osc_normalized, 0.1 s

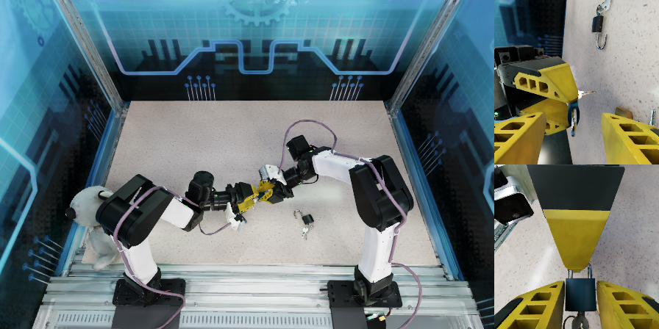R 280 -20 90, -24 81 -53, 96 26 -5, 24. L 269 10 93, 24 -93 -29, -16 25 -95, 46. Camera -166 19 938, 55 1 -83, 1 -100 -1

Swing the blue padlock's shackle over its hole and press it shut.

[0.001, 0.002, 0.001, 0.004, -0.004, 0.001, 1.00, 0.000, 0.000, 0.000, -0.066, 0.259, 0.077, 0.01]
